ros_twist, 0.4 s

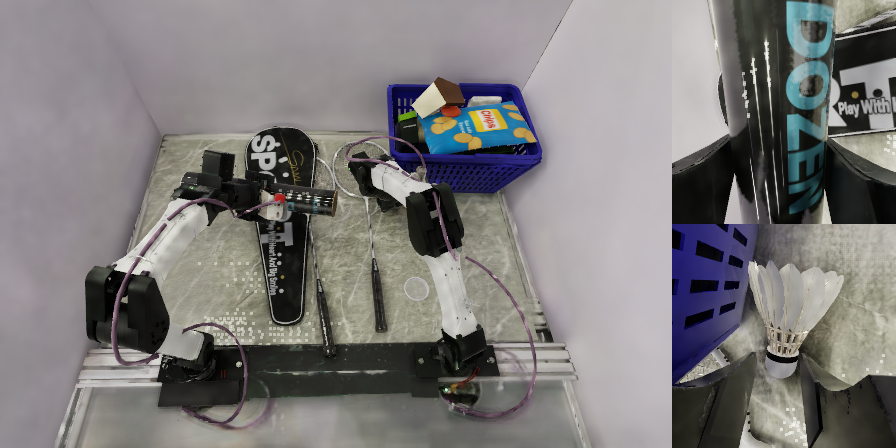R 473 -207 24, 30 -68 -67, -95 -18 -25, 37. L 378 161 188, 45 -62 -64, -75 13 -65, 65. Camera -173 8 949, 52 -3 -85, -2 -100 2

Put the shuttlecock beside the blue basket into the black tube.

right_twist: {linear: {x: -0.003, y: 0.001, z: 0.013}, angular: {x: 0.00, y: 0.00, z: 0.01}}
right_gripper: {position: 0.000}
left_twist: {linear: {x: 0.000, y: 0.000, z: 0.000}, angular: {x: 0.00, y: 0.00, z: 0.00}}
left_gripper: {position: 0.024}
